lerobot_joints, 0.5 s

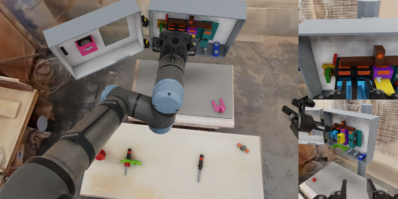R joints -80 -74 -146 13 113 -11, 448 -280 1215, 74 53 -41, 58 -82 0, 34. L joints -106 -116 -106 18 100 -4, 703 33 1168, 90 -9 -42, -10 -99 0, 31. Camera 247 80 1769, 35 5 -94, 5 -100 -3
{"right_j1.pos": -80.0, "right_j2.pos": -73.7, "right_j3.pos": -145.6, "right_j4.pos": 12.6, "right_j5.pos": 112.9, "right_j6.pos": -11.4, "right_grip.pos": 39, "left_j1.pos": -106.4, "left_j2.pos": -116.4, "left_j3.pos": -106.5, "left_j4.pos": 17.7, "left_j5.pos": 99.6, "left_j6.pos": -4.3, "left_grip.pos": 35}

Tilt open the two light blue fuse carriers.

{"right_j1.pos": -80.0, "right_j2.pos": -73.7, "right_j3.pos": -145.6, "right_j4.pos": 12.6, "right_j5.pos": 112.9, "right_j6.pos": -11.4, "right_grip.pos": 39, "left_j1.pos": -106.7, "left_j2.pos": -116.4, "left_j3.pos": -108.7, "left_j4.pos": 19.9, "left_j5.pos": 99.8, "left_j6.pos": -4.4, "left_grip.pos": 35}
